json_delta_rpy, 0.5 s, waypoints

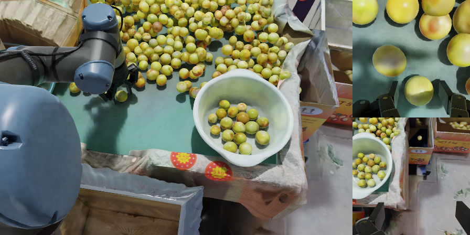R 372 -365 410, 46 0 -89, -1 -100 0, 88. L 634 218 17, 0 0 -100, 71 -71 0, 54. Camera 154 15 757, 49 3 -87, 8 -100 1

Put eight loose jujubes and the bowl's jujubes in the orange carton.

{"left": {"position": {"x": -0.3, "y": 0.0, "z": -0.5}, "rotation": {"roll": 0.0, "pitch": -0.1, "yaw": 0.1}, "grip": 0.16}}
